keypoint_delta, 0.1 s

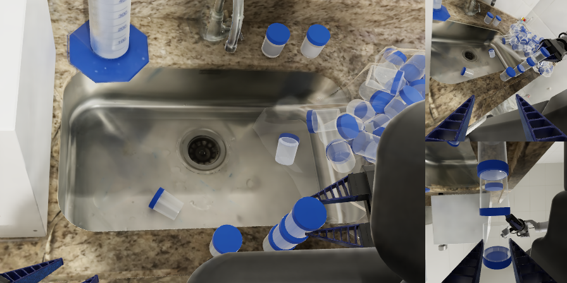R 247 636 213, -94 34 -8, 9 0 -100, 40. L -61 641 129, 67 39 63, 71 -57 -41, 66. Camera 954, 15 88 44, 99 -17 0

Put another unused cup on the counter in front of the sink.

R503511501501497488499498512 L500500500503497499496502502
